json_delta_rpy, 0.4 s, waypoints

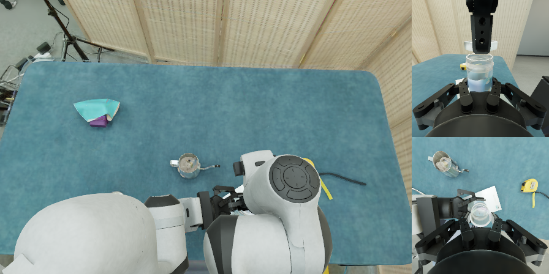R 352 -132 183, 0 -1 -100, 25 -97 1, 53. L 354 -134 89, 20 -94 -26, -98 -21 0, 51. Camera 273 -3 856, 35 0 -94, 6 -100 3

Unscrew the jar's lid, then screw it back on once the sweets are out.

{"right": {"position": {"x": 0.0, "y": 0.0, "z": -4.0}, "rotation": {"roll": 0.4, "pitch": -0.1, "yaw": -0.6}, "grip": 0.15}, "left": {"position": {"x": 0.1, "y": 0.1, "z": -0.6}, "rotation": {"roll": -0.1, "pitch": -0.2, "yaw": 0.0}, "grip": 0.13}}
